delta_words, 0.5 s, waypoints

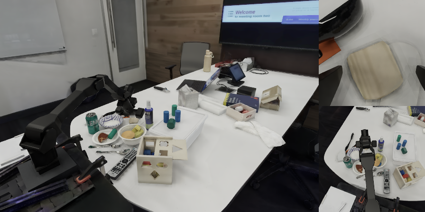R -176 581 1036, 20 85 48, 92 0 -39, 86. Camera 617, -1 44 90, 100 1 0

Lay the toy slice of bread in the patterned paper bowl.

R left 5 down 21 away 14 ccw 15 close 7
